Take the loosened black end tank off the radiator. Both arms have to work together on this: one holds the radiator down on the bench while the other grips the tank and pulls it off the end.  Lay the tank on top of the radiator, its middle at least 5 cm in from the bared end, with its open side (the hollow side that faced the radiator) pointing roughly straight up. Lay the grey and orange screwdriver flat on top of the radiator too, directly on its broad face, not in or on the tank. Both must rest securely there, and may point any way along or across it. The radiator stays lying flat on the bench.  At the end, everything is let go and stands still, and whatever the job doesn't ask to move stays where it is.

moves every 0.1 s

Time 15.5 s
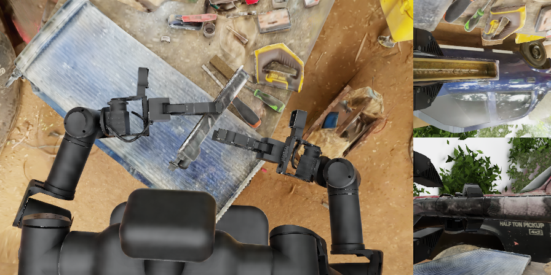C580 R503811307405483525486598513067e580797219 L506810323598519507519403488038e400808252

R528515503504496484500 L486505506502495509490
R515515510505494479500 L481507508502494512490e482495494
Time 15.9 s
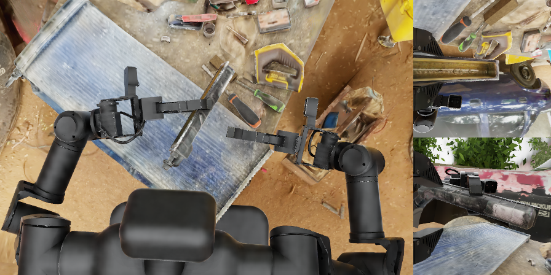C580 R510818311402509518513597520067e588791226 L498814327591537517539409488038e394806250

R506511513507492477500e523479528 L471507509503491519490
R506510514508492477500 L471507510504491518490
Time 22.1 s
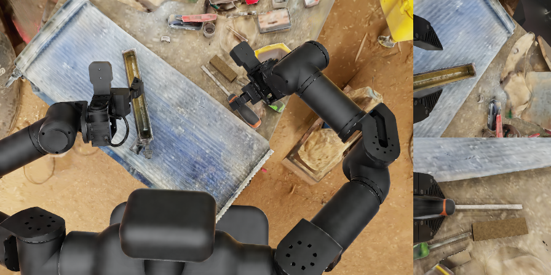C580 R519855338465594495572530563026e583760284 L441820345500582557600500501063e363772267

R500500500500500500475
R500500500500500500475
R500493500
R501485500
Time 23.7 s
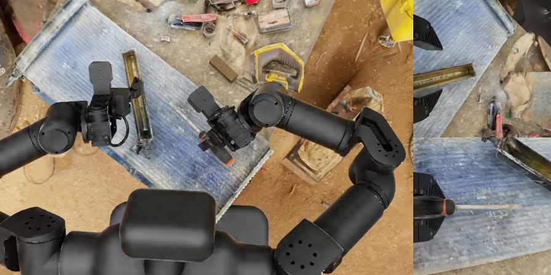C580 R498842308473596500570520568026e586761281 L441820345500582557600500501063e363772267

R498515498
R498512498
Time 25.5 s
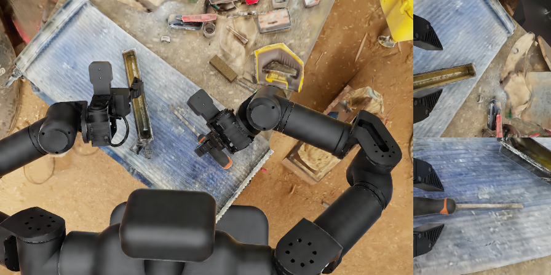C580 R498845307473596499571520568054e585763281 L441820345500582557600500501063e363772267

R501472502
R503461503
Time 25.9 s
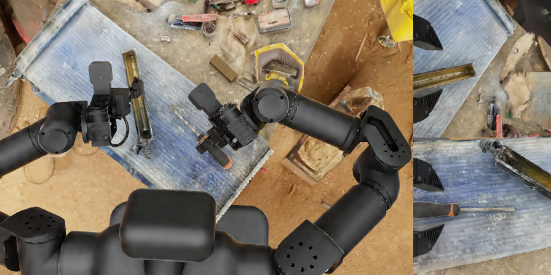C580 R500831307473596499571521568054e588756282 L441820345500582557600500501063e363772267

R513467507
R510474506
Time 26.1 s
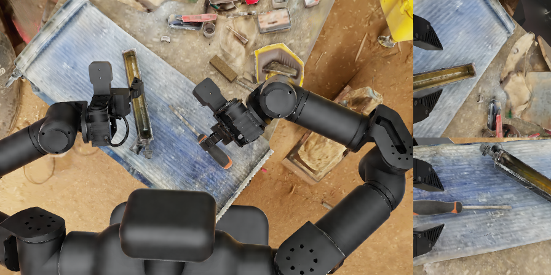C580 R502825308473596499571520568054e590753281 L441820345500582557600500501063e363772267

R506486503
R502494502
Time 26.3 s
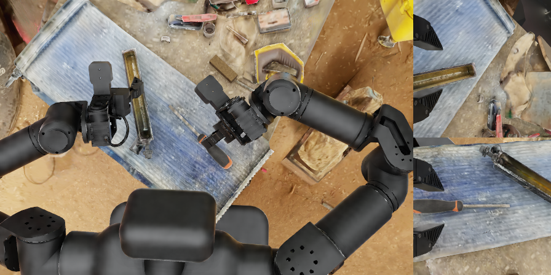C580 R503823309473596500571520568054e590751281 L441820345500582557600500501063e363772267

hold
hold
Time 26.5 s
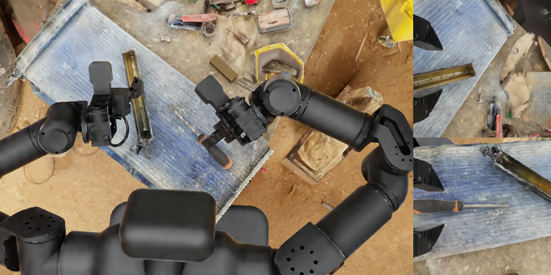C580 R503823309473596500571520568054e590751281 L441820345500582557600500501063e363772267

hold
hold
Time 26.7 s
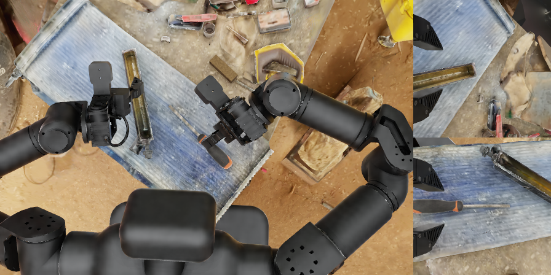C580 R503823308473596500571520568054e590751281 L441820345500582557600500501063e363772267

hold
hold
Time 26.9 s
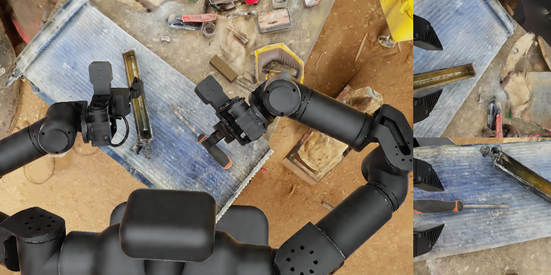C580 R503823308473596500570520568054e590751281 L441820345500582557600500501063e363772267

hold
hold
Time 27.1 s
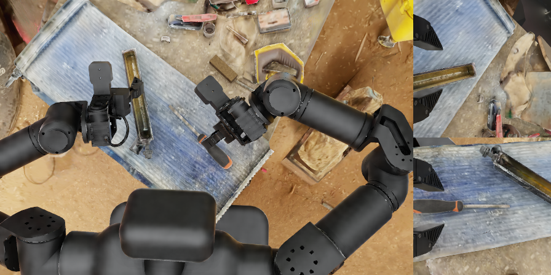C580 R503823308473596500570520568054e590751281 L441820345500582557600500501063e363772267

hold
hold
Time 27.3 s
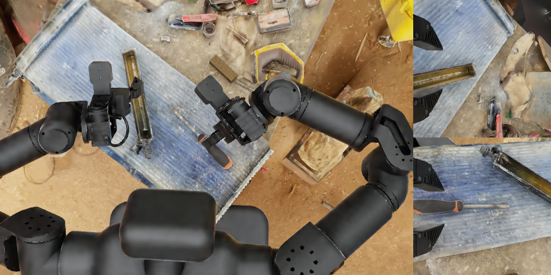C580 R503823308473596500570520568054e590751281 L441820345500582557600500501063e363772267

hold
hold
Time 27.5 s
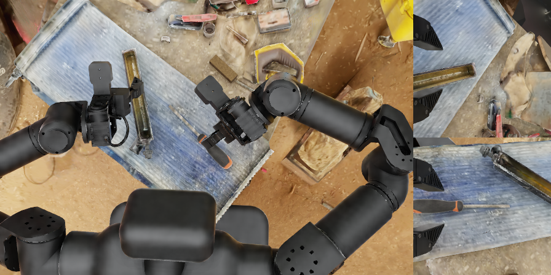C580 R503823308473596500570520568054e590751281 L441820345500582557600500501063e363772267

done
